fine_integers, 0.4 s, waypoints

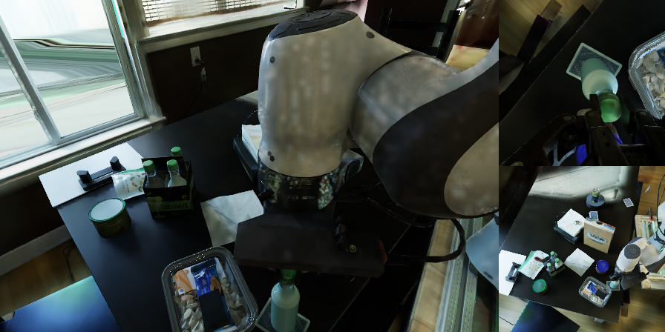R 301 288 164, 0 2 -100, 86 51 1, 25. Camera 193 510 545, 50 -64 -59, -80 -60 -4
30145,28823,16396,-15484,-27237,-234,2543

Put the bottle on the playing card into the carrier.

32265,28133,23375,-15821,-27158,37,14
